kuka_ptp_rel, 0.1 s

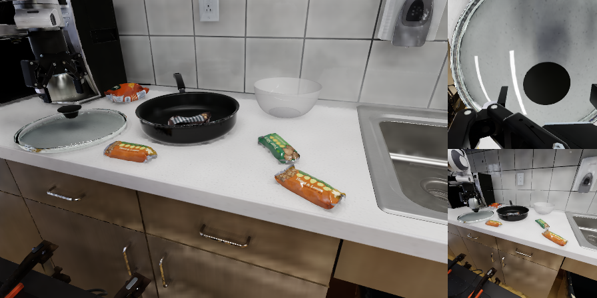R joints 30 14 -1 -117 0 130 123, 512 283 92, -1 0 -100, 99 -11 -1, 87. Camera 9 -336 293, 83 30 -47, 33 -94 -2

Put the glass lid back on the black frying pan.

PTP_REL {A1 0.00, A2 0.77, A3 -0.02, A4 -0.27, A5 0.03, A6 1.08, A7 -0.04}
GRIP(87.1)
